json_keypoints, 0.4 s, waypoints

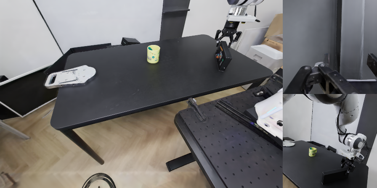R 518 -260 77, -26 18 -95, 58 82 0, 68. Camera -55 535 457, 65 -21 -73, -32 -95 -2
{"arm": {"points": [548.8, -281.4, 190.4, 492.4, -295.7, 76.6, 543.2, -223.5, 76.6]}}

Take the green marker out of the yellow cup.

{"arm": {"points": [552.8, -269.2, 269.2, 497.5, -281.9, 154.7, 553.5, -214.6, 153.7]}}
